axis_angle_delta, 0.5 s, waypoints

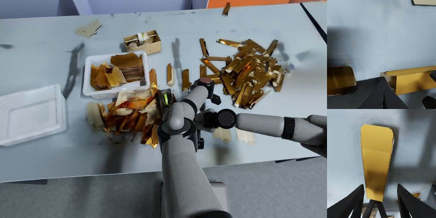R 423 84 28, 31 1 -95, -2 100 0, 43. L 487 75 12, -26 0 -97, -97 -1 26, 0. Camera 147 223 757, 43 0 -90, 0 -100 0

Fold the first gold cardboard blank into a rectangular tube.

right position: -0.2 -1.0 0.2; rotation: -0.27 0.04 0.96 0.2; gripper: 4.4
left position: 0.0 0.2 -0.2; rotation: 0.17 -0.55 0.81 0.6
